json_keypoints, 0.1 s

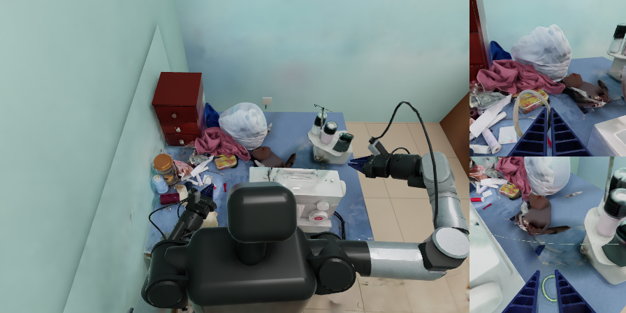R 375 -441 285, 55 60 -58, 72 -69 -3, 19. L 361 116 183, 89 -44 -8, -43 -90 10, 6. Camera -159 40 1179, 55 -2 -83, -6 -100 -1
{"right": {"points": [308.4, -512.5, 354.3, 360.6, -427.1, 285.3, 388.8, -454.1, 284.2]}, "left": {"points": [253.4, 168.8, 192.4, 355.0, 104.0, 184.3, 366.4, 127.6, 181.8]}}

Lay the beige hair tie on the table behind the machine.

{"right": {"points": [311.1, -467.6, 409.7, 358.1, -381.3, 337.9, 389.4, -406.3, 339.5]}, "left": {"points": [286.5, 133.5, 234.5, 381.5, 59.5, 234.1, 392.4, 76.2, 232.9]}}
